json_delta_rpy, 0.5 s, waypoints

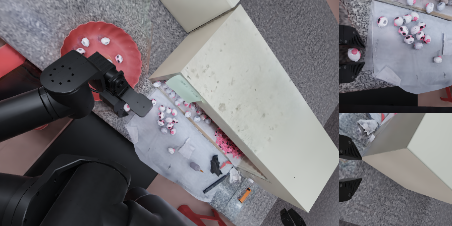R 278 -559 186, 51 25 -82, 50 -86 5, 35. L 183 203 42, -1 -50 -87, -100 2 0, 26. Camera 132 344 767, 18 -34 -92, 62 -69 38

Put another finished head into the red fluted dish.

{"right": {"position": {"x": 0.0, "y": 0.2, "z": 0.1}, "rotation": {"roll": 0.1, "pitch": 0.0, "yaw": 0.0}, "grip": 0.32}, "left": {"position": {"x": 13.3, "y": 43.7, "z": 66.1}, "rotation": {"roll": -14.3, "pitch": -1.6, "yaw": 6.7}, "grip": 0.14}}
